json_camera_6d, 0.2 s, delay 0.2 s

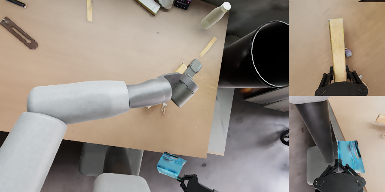R 147 353 647, -87 -34 35, 40 -91 10, 2. L 102 -52 685, 0 -15 99, 70 71 11, 32. Camera 699, 20 -3 -98
{"right": {"position": [0.147, 0.353, 0.647], "rotation": [-0.280, -0.228, -0.932, 0.398, -0.911, 0.103], "gripper": 0.002}, "left": {"position": [0.102, -0.052, 0.685], "rotation": [0.716, -0.691, -0.101, 0.698, 0.708, 0.108], "gripper": 0.032}}

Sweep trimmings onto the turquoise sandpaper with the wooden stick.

{"right": {"position": [0.120, 0.377, 0.695], "rotation": [-0.308, -0.127, -0.943, 0.198, -0.978, 0.068], "gripper": 0.000}, "left": {"position": [0.097, -0.092, 0.685], "rotation": [0.944, -0.323, -0.064, 0.326, 0.945, 0.037], "gripper": 0.000}}
